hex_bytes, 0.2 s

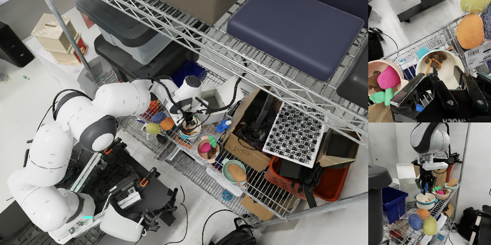R -15 1141 572, -11 99 -6, -46 0 89, 39. Camera 1251, -2 89 45, 100 2 0

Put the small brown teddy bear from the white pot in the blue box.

8047FC80080580E803910
